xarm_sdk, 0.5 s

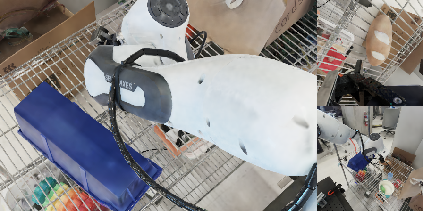R 823 94 133, 50 5 -87, 67 62 42, 88. Camera 337 332 855, 38 -28 -88, -60 -80 0
arm.set_servo_cartesian([822.5, 93.5, 132.8, 154.2, 16.0, 125.2])
arm.set_gripper_position(850)

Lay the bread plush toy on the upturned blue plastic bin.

arm.set_servo_cartesian([823.6, 90.9, 123.2, 154.6, 15.2, 124.5])
